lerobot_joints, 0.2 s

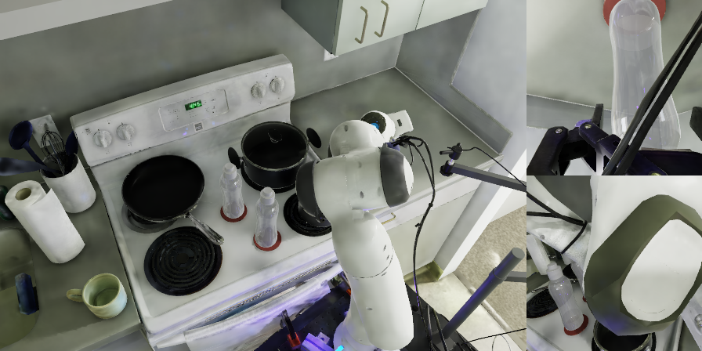R joints 53 21 -100 -147 8 184 23, 376 -470 148, 23 -67 -71, 95 32 1, 88. Camera -173 477 1147, 51 -39 -76, -61 -79 0
{"j1.pos": 53.2, "j2.pos": 21.4, "j3.pos": -99.6, "j4.pos": -146.6, "j5.pos": 8.4, "j6.pos": 183.8, "j7.pos": 22.6, "grip.pos": 99}

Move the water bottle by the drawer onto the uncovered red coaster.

{"j1.pos": 71.8, "j2.pos": 26.1, "j3.pos": -116.1, "j4.pos": -150.0, "j5.pos": 12.5, "j6.pos": 178.3, "j7.pos": 20.3, "grip.pos": 99}
